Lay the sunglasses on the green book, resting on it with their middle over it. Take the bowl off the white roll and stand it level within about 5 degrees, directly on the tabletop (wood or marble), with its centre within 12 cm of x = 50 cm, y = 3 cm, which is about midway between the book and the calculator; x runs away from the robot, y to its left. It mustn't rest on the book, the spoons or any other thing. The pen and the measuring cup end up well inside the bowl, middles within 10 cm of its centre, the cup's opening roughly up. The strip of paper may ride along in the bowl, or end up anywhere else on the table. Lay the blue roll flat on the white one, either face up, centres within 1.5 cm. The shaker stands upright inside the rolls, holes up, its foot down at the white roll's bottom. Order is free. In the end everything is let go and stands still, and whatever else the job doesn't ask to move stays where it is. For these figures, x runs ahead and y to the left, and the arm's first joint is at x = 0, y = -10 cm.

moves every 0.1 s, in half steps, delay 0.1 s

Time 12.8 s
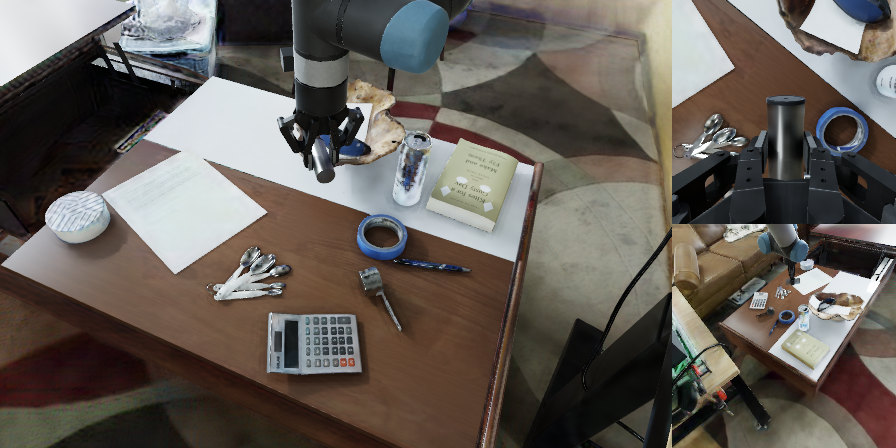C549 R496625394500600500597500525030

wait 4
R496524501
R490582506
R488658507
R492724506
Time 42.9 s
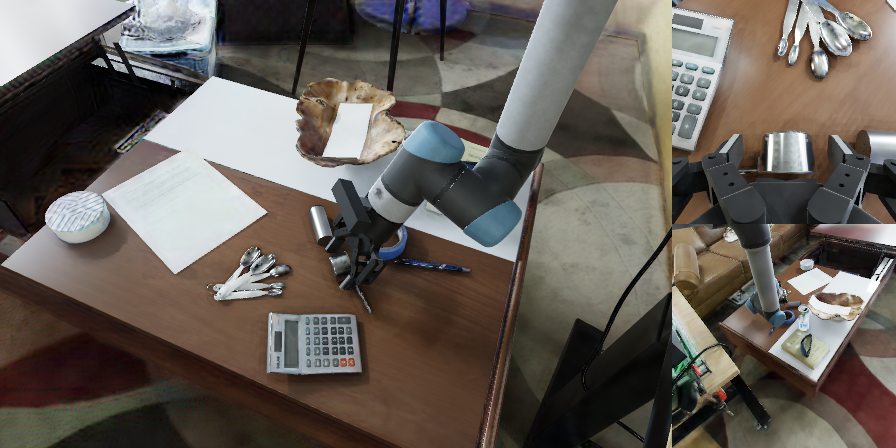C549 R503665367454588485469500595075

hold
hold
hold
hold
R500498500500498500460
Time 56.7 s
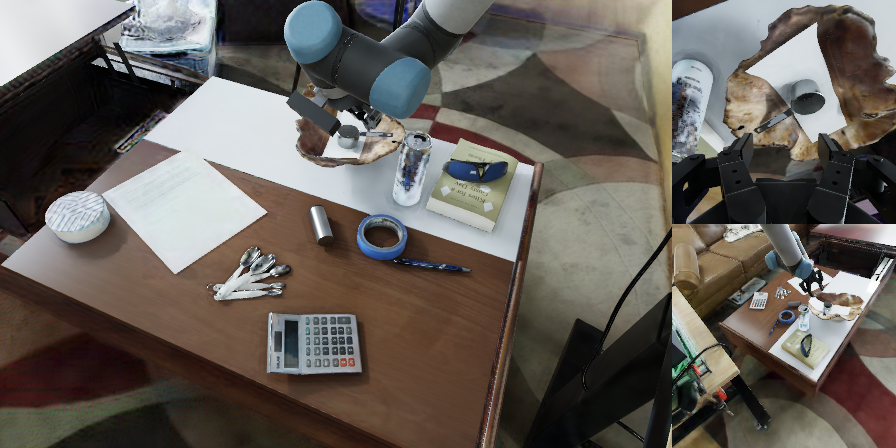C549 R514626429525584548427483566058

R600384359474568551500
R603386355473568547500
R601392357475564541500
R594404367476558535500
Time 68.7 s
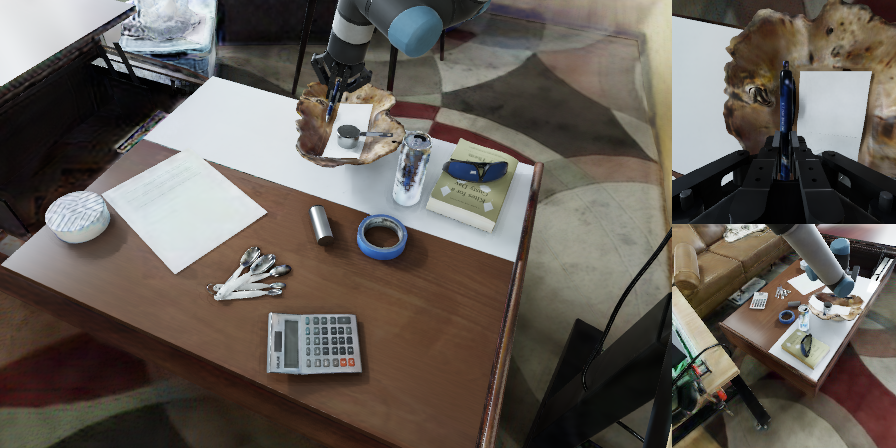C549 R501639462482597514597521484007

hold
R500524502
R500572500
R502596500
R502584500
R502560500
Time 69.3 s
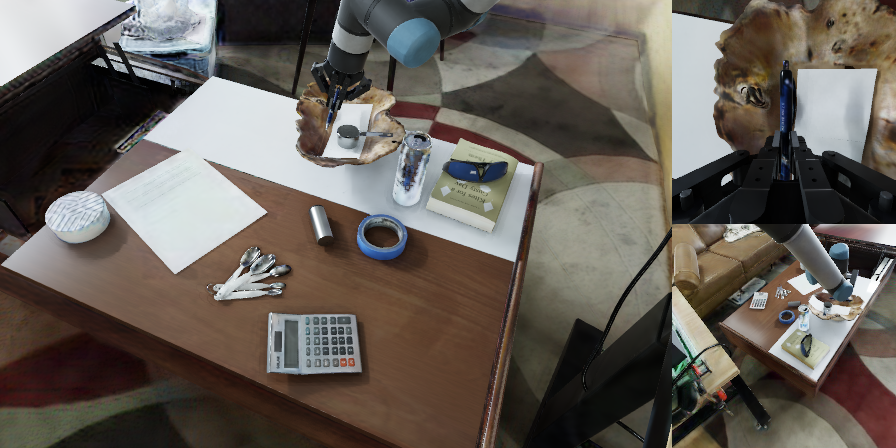C549 R501647462482597514597520484007

R500534500
R500516500
R500506500
hold
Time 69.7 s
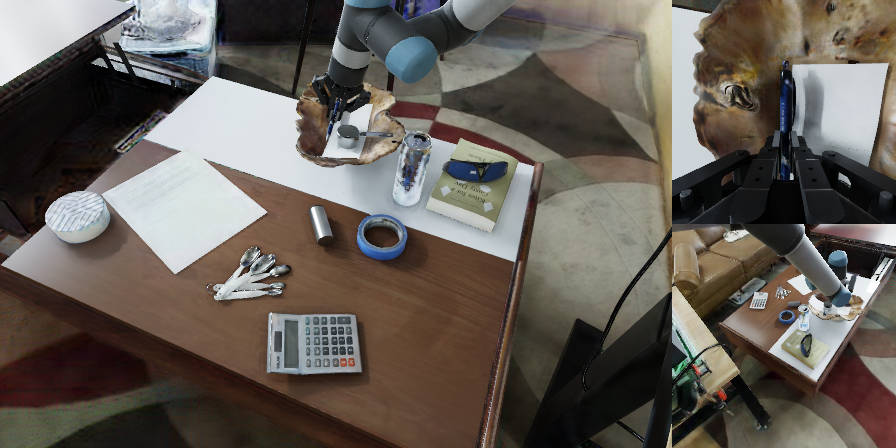C549 R501652461482597514597521484007

hold
hold
hold
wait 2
R498496501
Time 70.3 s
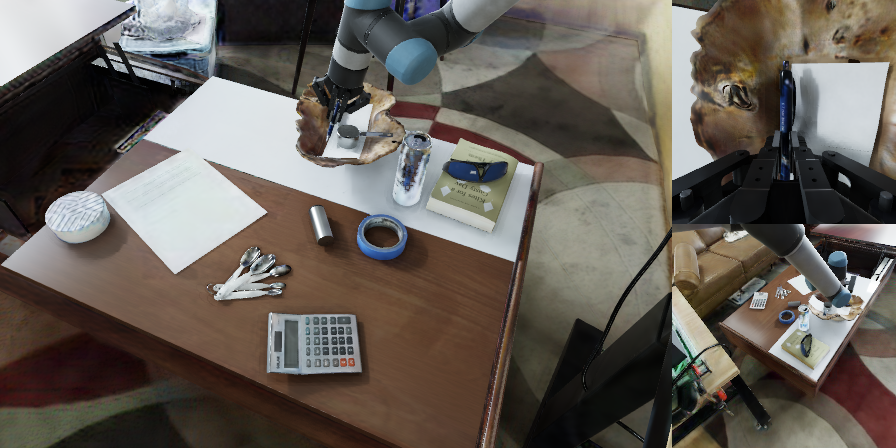C549 R501652461482597514597520484007

R497496503
R497496503
R497496503
R497496503
R498498501
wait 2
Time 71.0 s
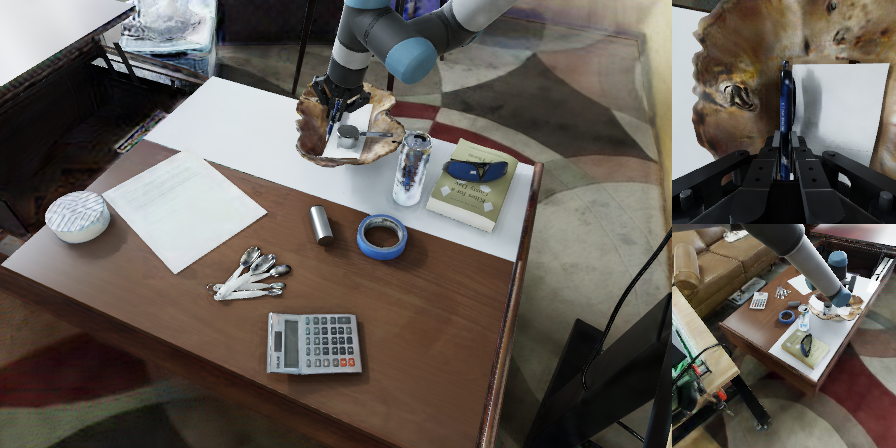C549 R501651462482597514597521484007

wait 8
R500500498500498500519
R500500498500498500519
R500500498500498500519
R500500500500498500519
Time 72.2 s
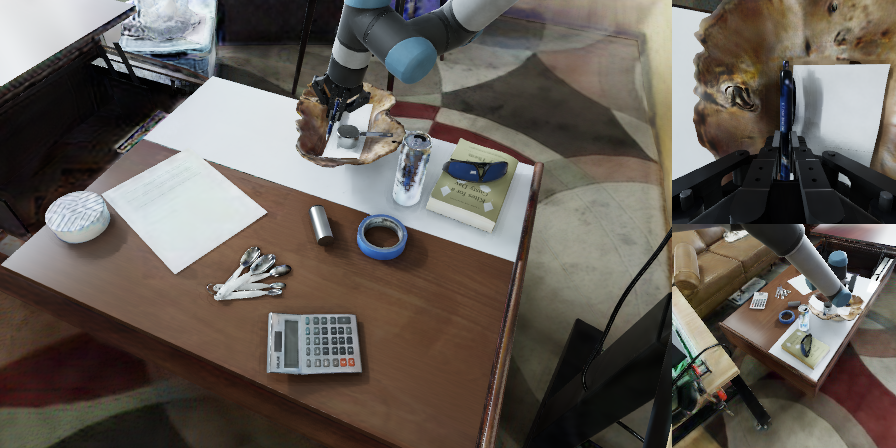C549 R501652462482597514597521485016

R502488499500500500511
R505474497
R507464498
R507456496
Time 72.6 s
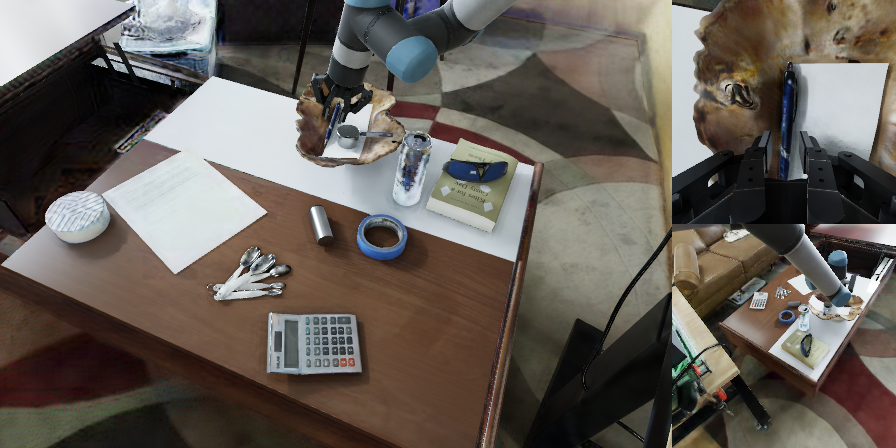C549 R501650461482597514597520485026

R509452496
R509452496
R509452496
R509452498
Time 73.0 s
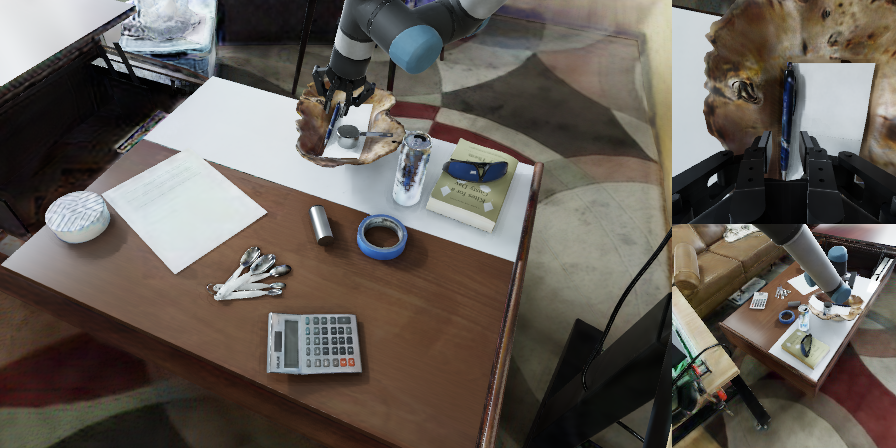C549 R502645460482597514597520485027

R509450498
R511450499
R511450499
R511450499
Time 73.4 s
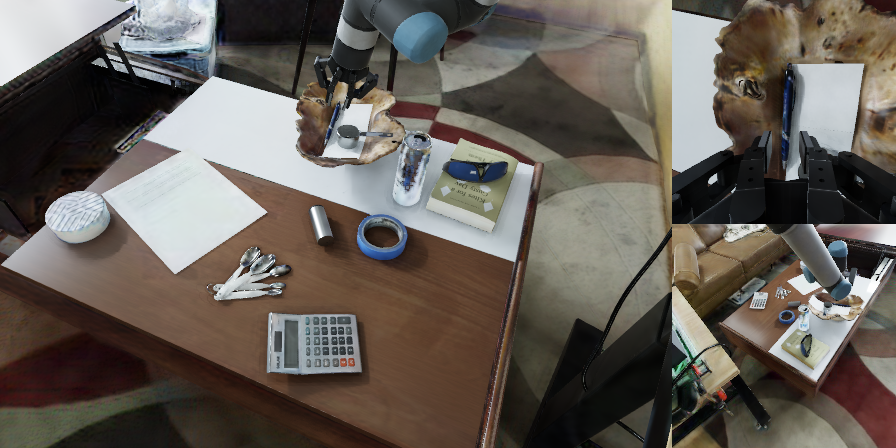C549 R503639459482597514597520485027

R508462500
R506474501
R503484503
R503492503
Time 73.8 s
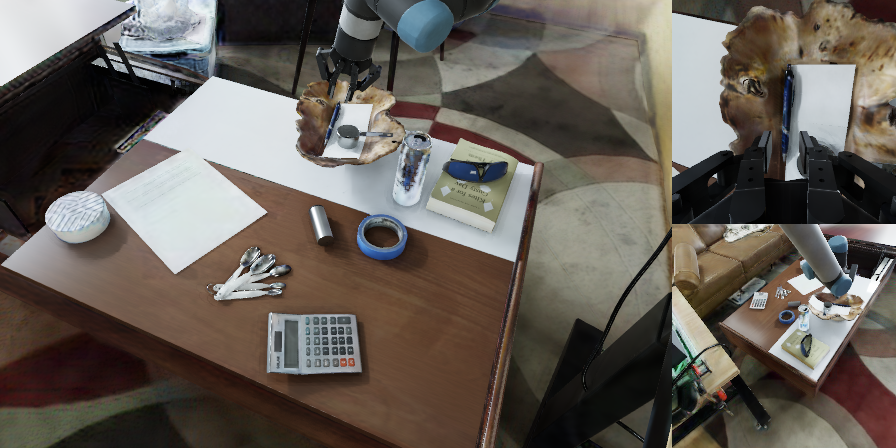C549 R504635459482597514597520485027

R501496502
R501498502
hold
hold
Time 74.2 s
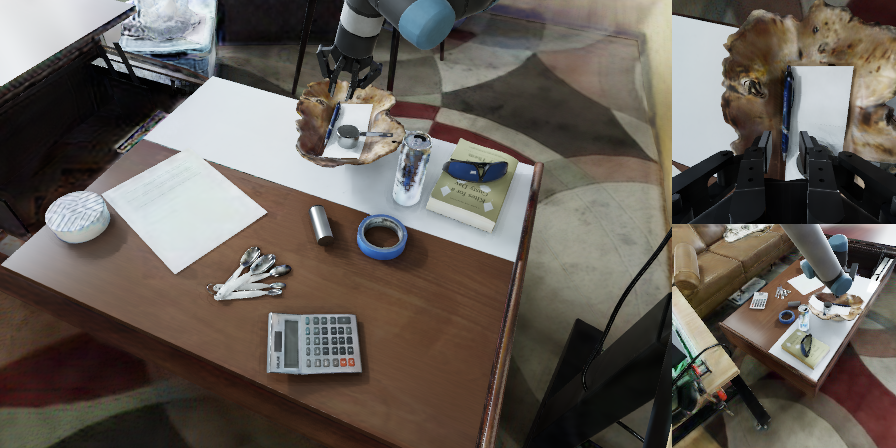C549 R504634459482597514597521485027

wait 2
R502502500498498500500
R511504505496494499500
R525506508492488500500
R544508513487480501500
R561506518481472501500
R577504520478464505500
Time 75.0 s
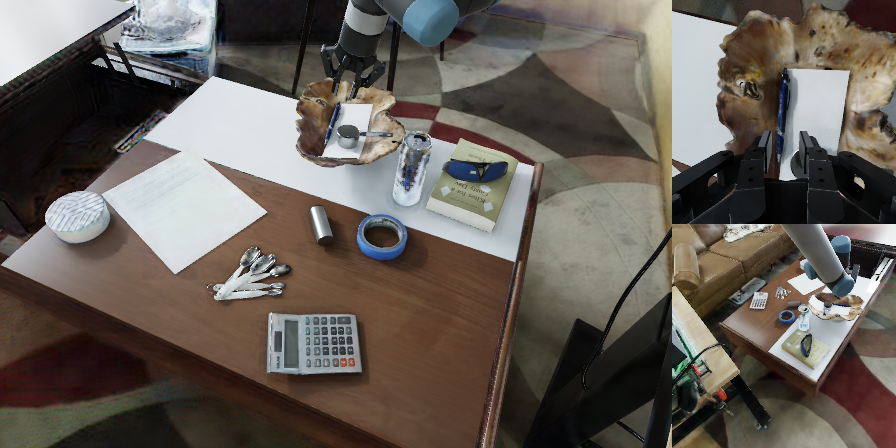C549 R507635460481598510597520489027

R593502524473458510500
R603496524472454513500
R613490525470452521500
R618482524470452527500
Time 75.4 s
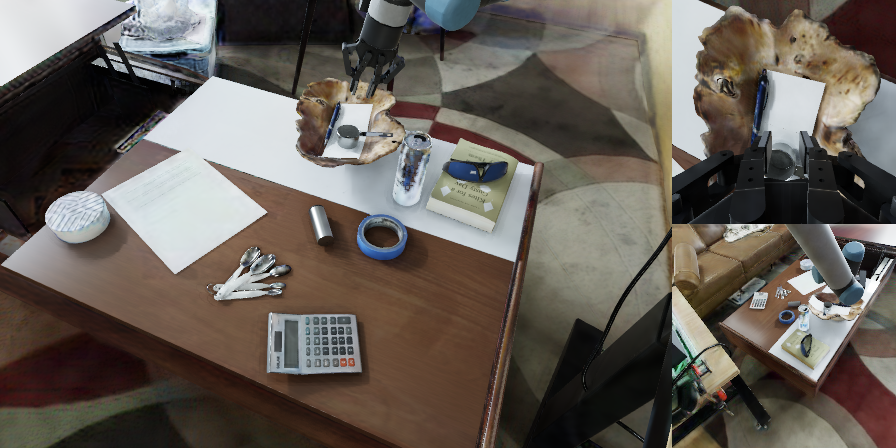C549 R519635464477597495597524504027

R622474523471452534500
R623466521474454539500
R621460521478456544500
R616454522481460549500
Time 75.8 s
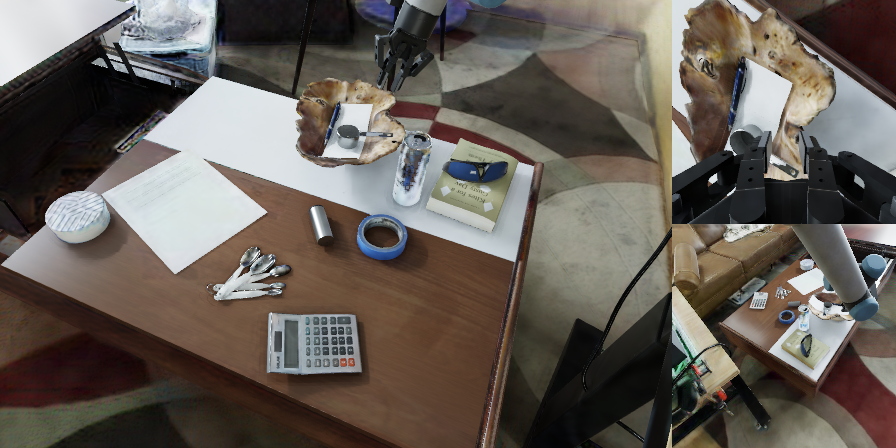C549 R533632467466591478590538519027

R610448522487464552500
R602446522491470551500
R593444524495476550500
R583446521498482547500
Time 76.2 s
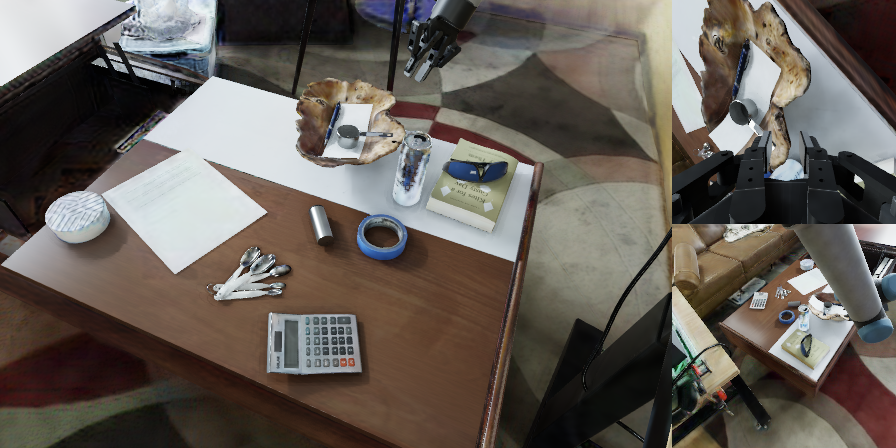C549 R546626469452581467577557529027

R571452520500486541500
R558460517502490533500
R542470513502494525500
R527480507502496517500
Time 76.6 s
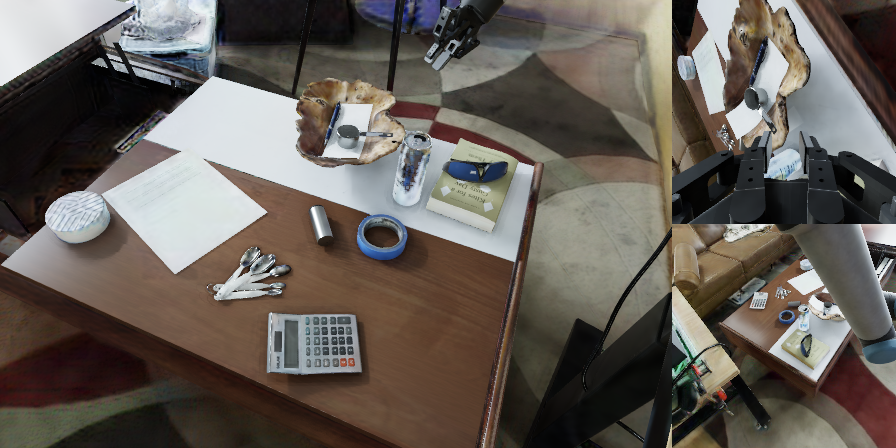C549 R554621472441572464564569533027

R515488504501498511500
R508492500
R502496499
R500496498
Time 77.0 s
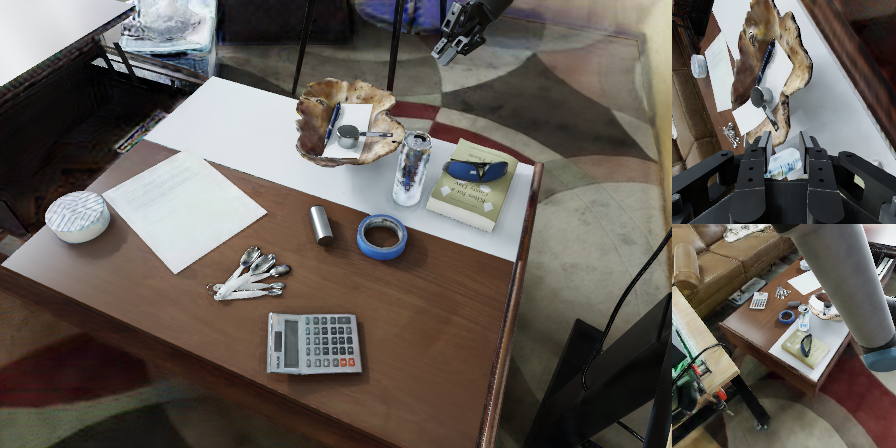C549 R556620473438570464561572534027

hold
hold
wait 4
R500502500500500498529
R500502500500500498529
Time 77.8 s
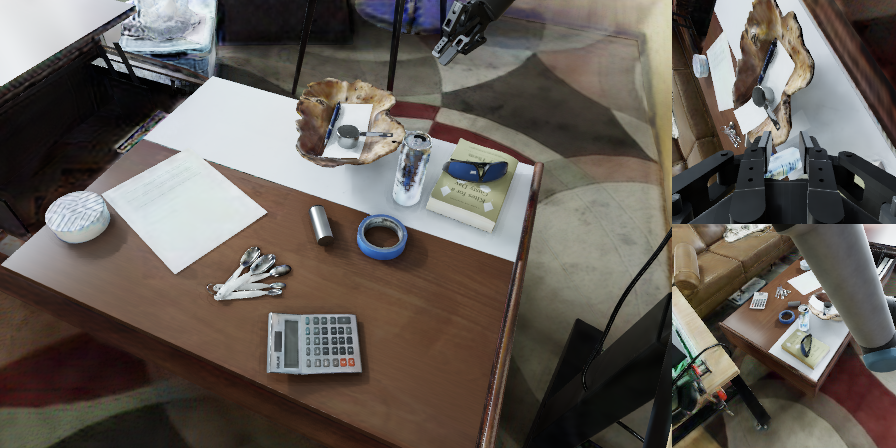C549 R556619472438570464561572534027

R500502500500500498529
R500500500500500500529
R498500500500500500516
hold
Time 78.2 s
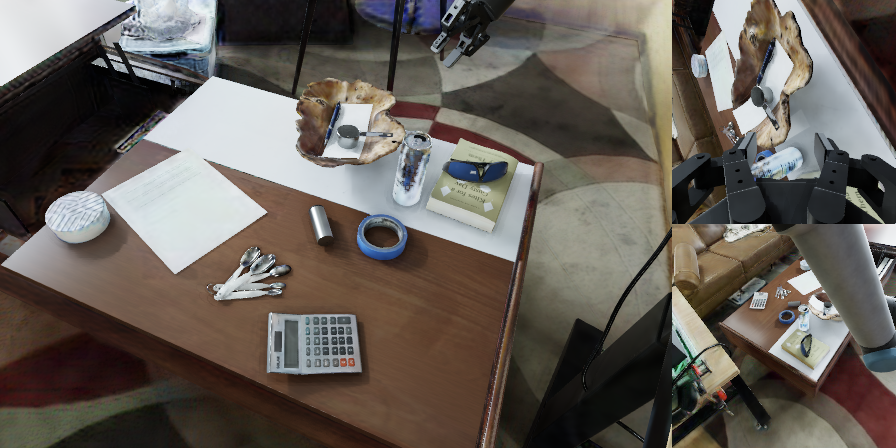C549 R556620472438570464561571534055

hold
hold
R470530490
R409598460496500499500
R353664423
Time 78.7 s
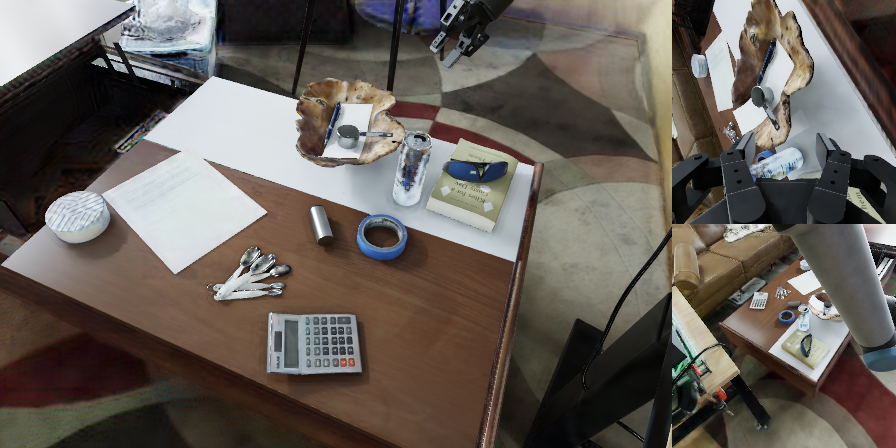C549 R554621472438570464561571534055

R366654426
R372650418496498499500
R415606439
R447570457
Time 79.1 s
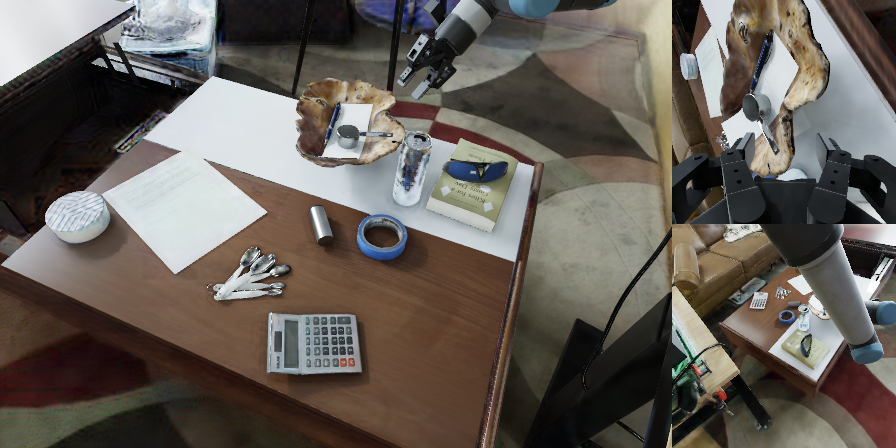C549 R538639463439570463562572533055

R472542474
R487524484
R494514490
R499508496
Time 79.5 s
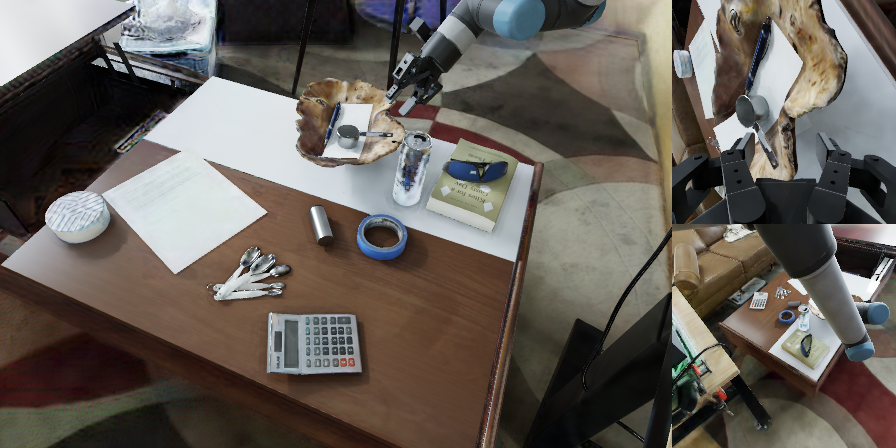C549 R534643460439570462561572533055

R500504498
hold
hold
R503496503
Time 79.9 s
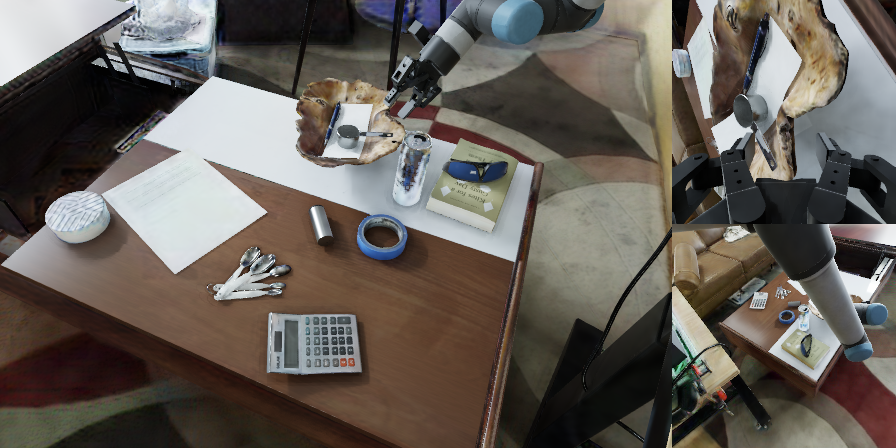C549 R534644460439569462561572533055

R503496503
R501496502
R501496502
R501496502
R501496502
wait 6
R484520492
R456552472
R442568462
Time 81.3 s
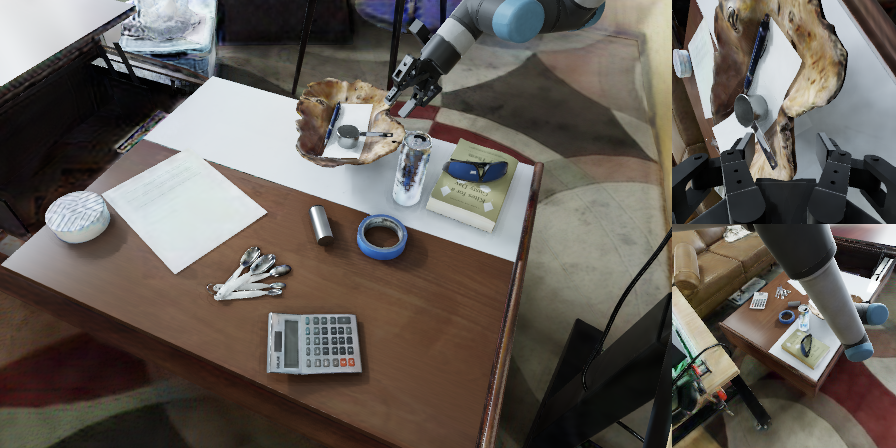C549 R534645460439570462561572533055

R448562462
R460546469
R476530479
R487518486
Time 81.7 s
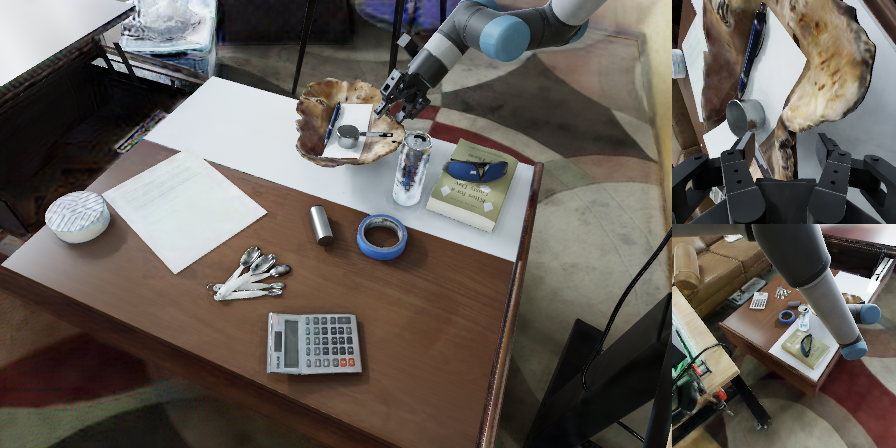C549 R528651457439570462562572533055

R492512490
R496508493
R496506493
R497504495
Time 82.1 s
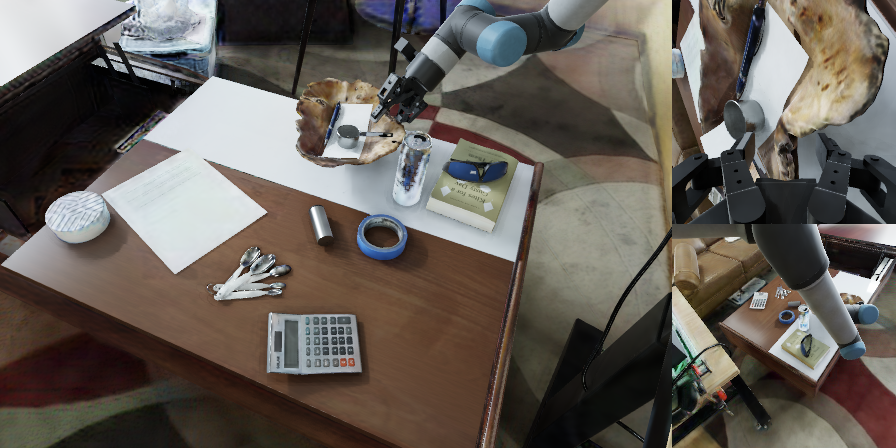C549 R527652456439570462561572533055

hold
hold
hold
hold
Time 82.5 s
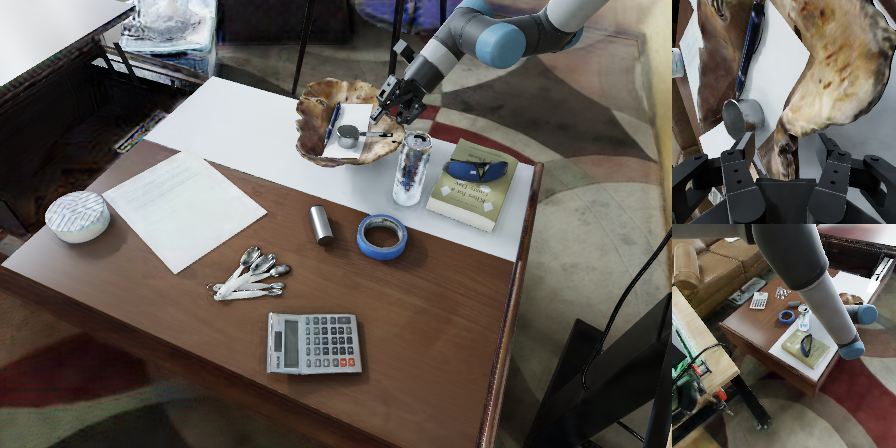C549 R527653455439570462561572533055

hold
R501498502500502500460
R501498502500502500460
R501498502500502500460
hold
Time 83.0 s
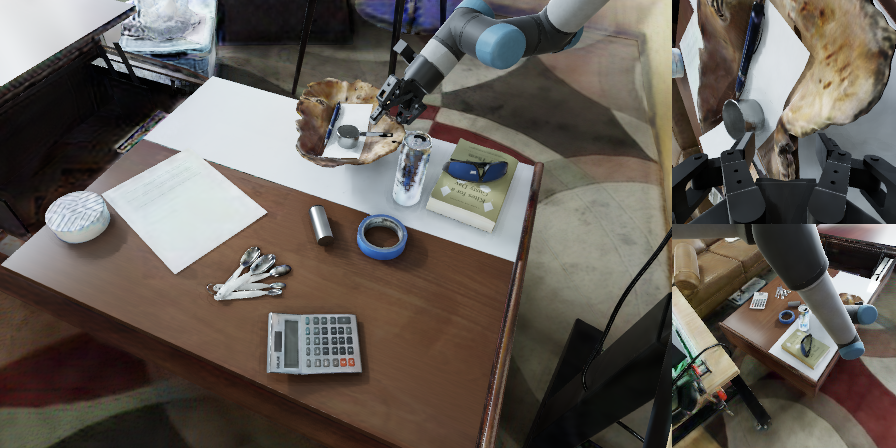C549 R527653455439570462562572532043

R501498502500500500460
R501498502500500500471
R501498502500500500482
R501496502500500500482
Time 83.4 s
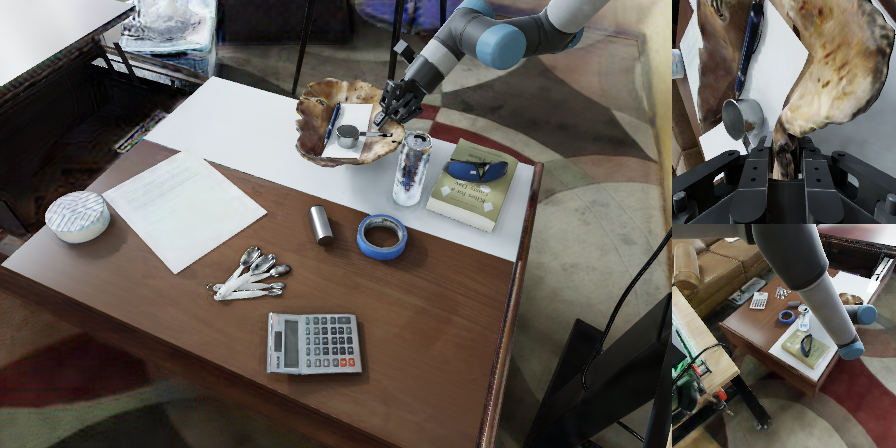C549 R527653455439569462562572532018

R501496502500500500482
hold
R500486502
R500474502
R498464500
R498456500
R498452500
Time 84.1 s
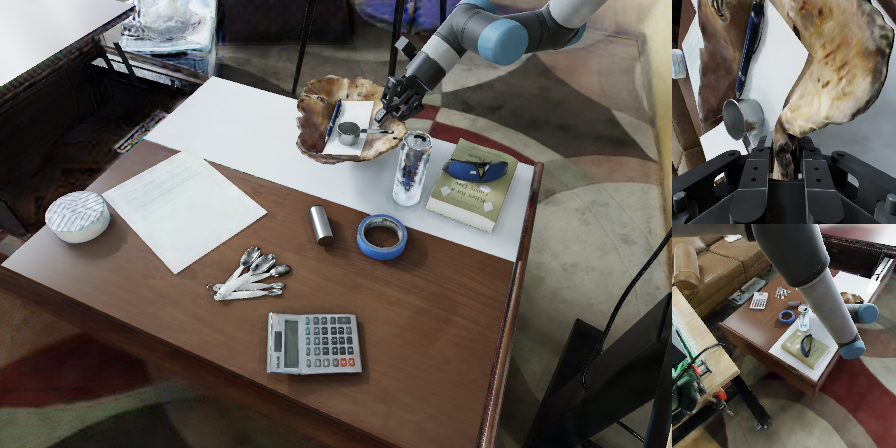C549 R527649455439569462562572532018

R498450501
R498462501
R498472501
R498484501
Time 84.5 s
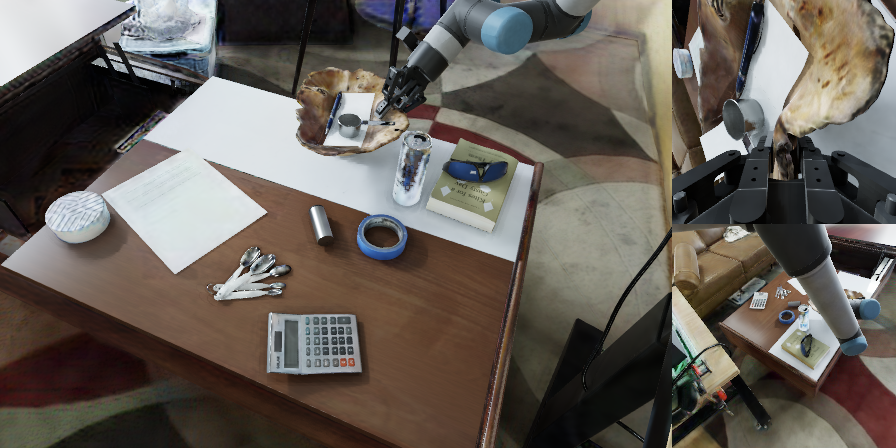C549 R527644455439569462562572532018

R498492501
R498496501
R498496501
hold
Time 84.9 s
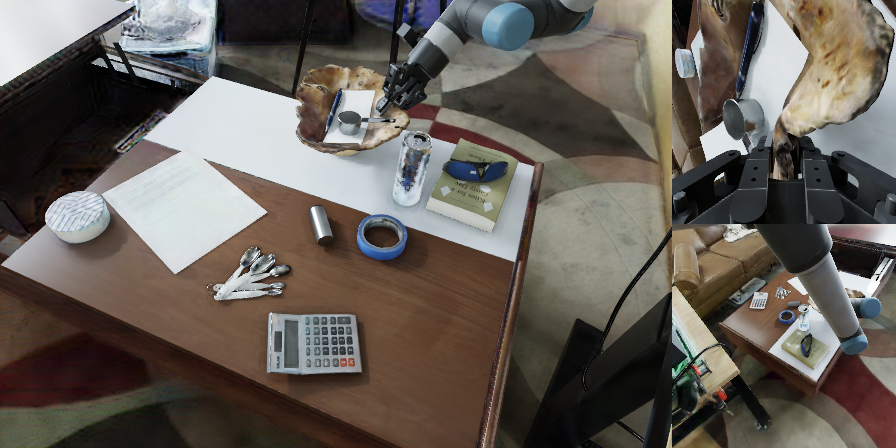C549 R527643455439570462562572532018

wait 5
R498480501
R496424509501500502490
R492350514
R495278513503500505490
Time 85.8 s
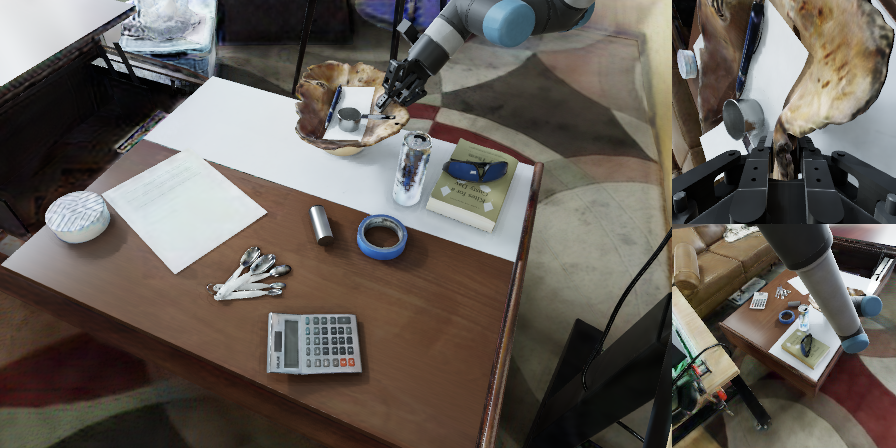C549 R527638456439569463561572533018

R497234503
R500282498
R505294487501500504490
R508338484
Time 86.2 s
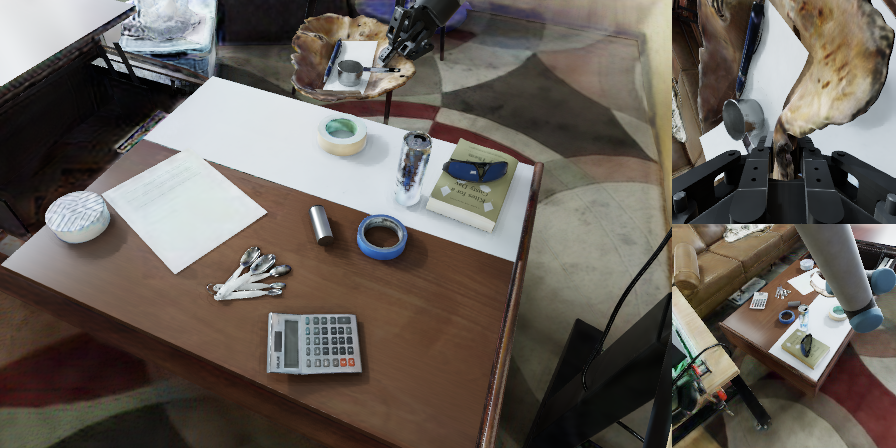C549 R526610457437569463560573534018

R508388486
R506428491
R505462495
R503482497
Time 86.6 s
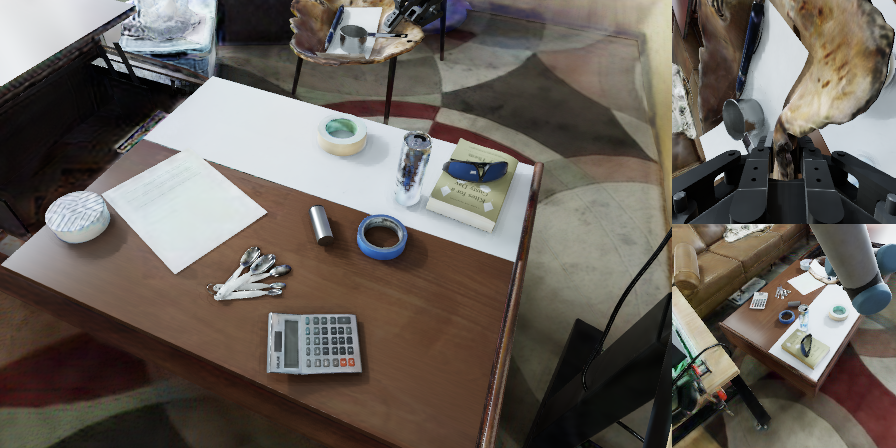C549 R527597455437568464559573534018

R502492499
hold
hold
hold
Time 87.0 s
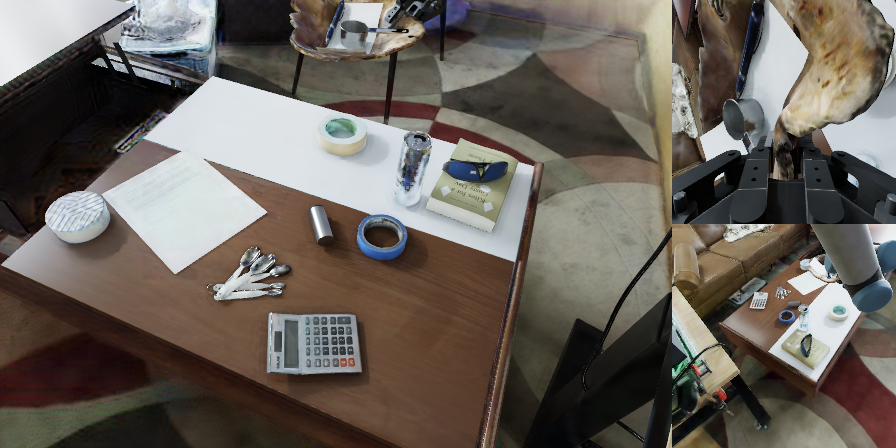C549 R527595455437568463559573534018

R500506494500498500490
R496518474503490497490
R492538444506476493490
R487560406511460490490
R487582365511442488490
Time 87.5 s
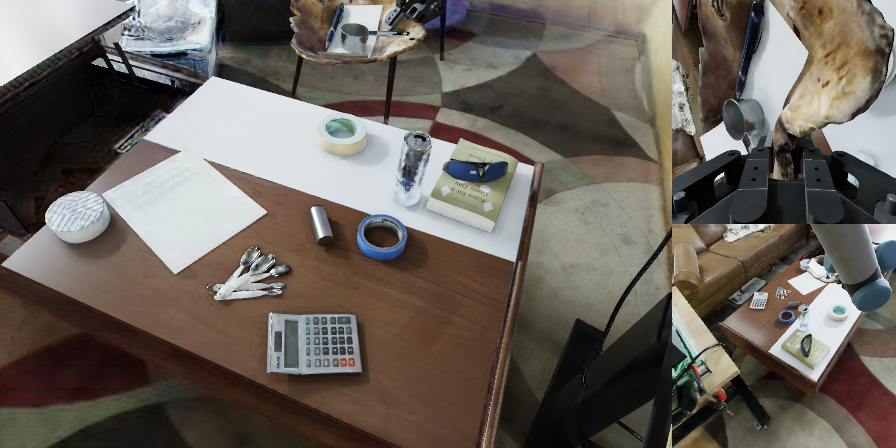C549 R526597452440570461558572538018

R491602326514426487490
R501614294512410485490
R514620270512396486490
R516596316507416489490
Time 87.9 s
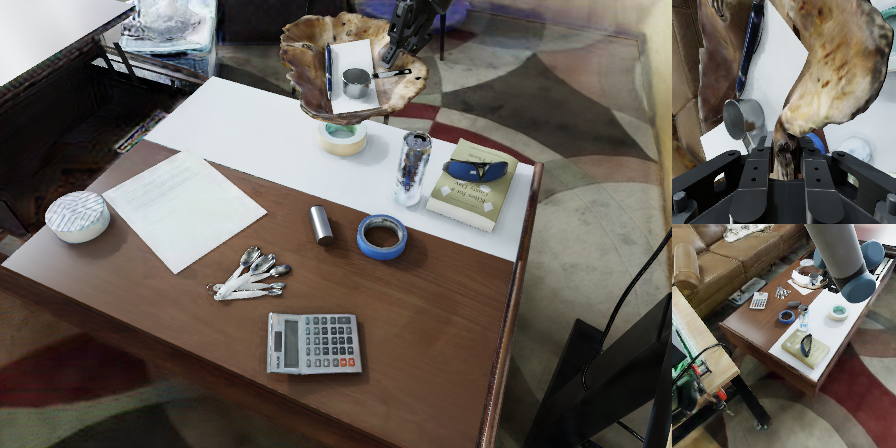C549 R525608432458575449547566559018

R529592307504408491490
R543588300500400492490
R560588284498388493490
R576584276491378496490
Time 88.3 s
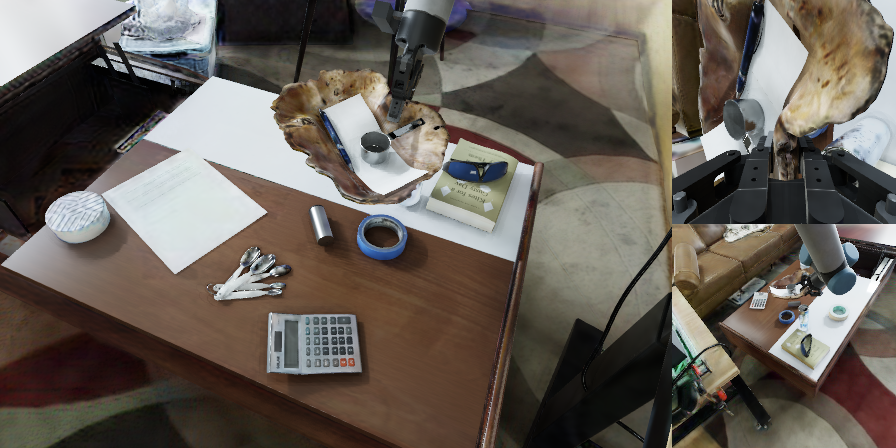C549 R529619409483578439522563574018

R589574281486376497490
R597562300482380497490
R597550323478390498490
R590540352478404498490
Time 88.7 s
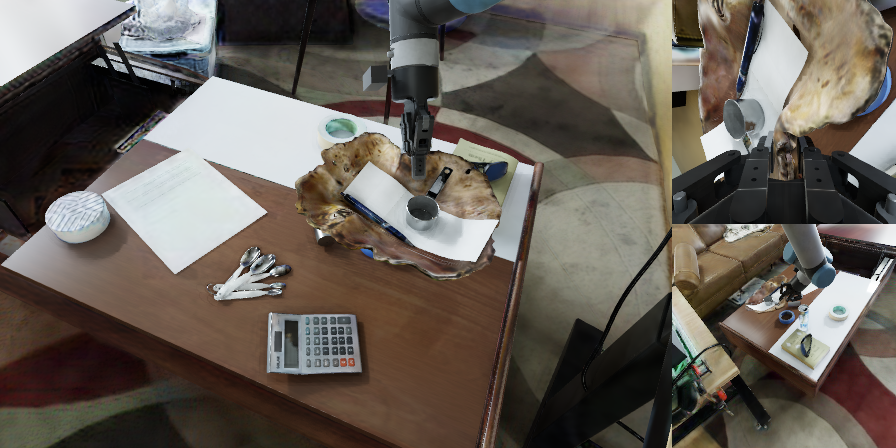C549 R538627384516574435485567573018

R578530382478420498490
R561522415482442497490
R541516444488462497490
R527512466492478498490
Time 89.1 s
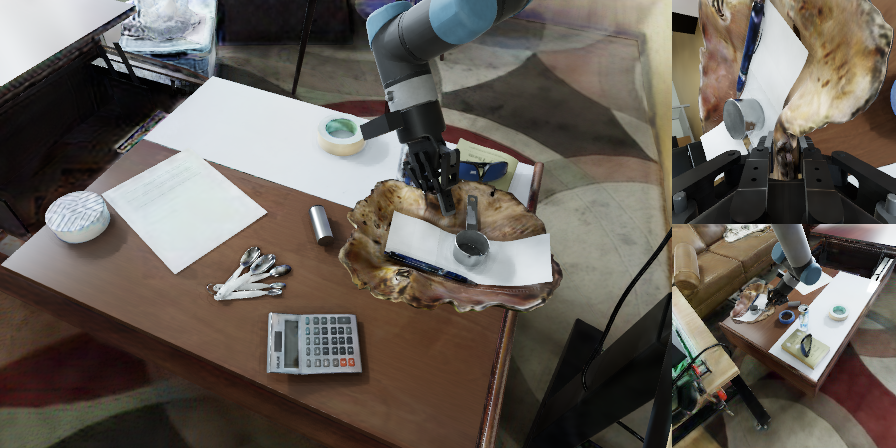C549 R546629371536569437465572560018

R518508480497488497490
R512508486499494498490
R509508490
R506508491
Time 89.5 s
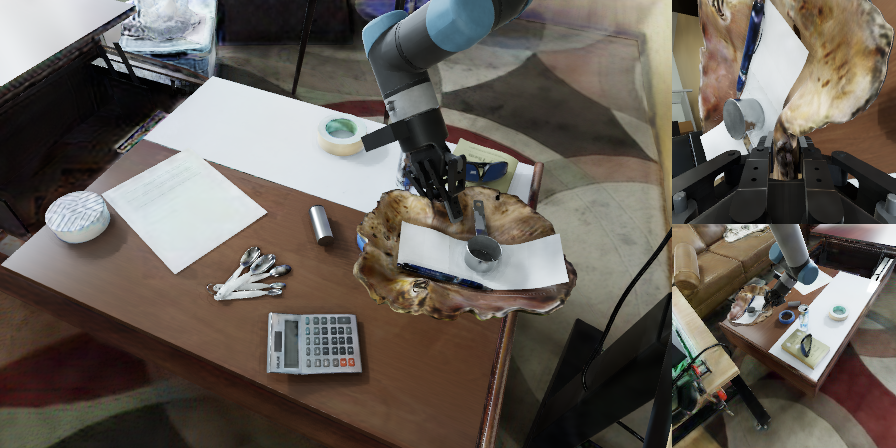C549 R548630369539568438462573557018

R506506491
R503504495
R503502497
hold
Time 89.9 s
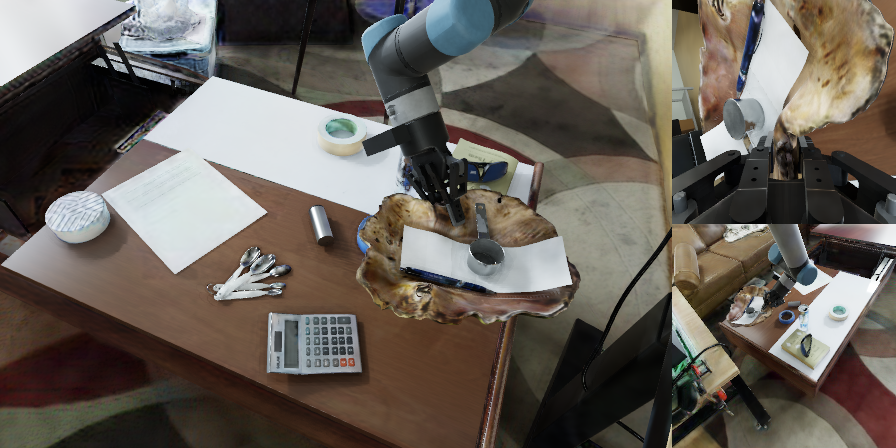C549 R549630368540568438463573557018

hold
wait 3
R495536505
R492618508
R495700505
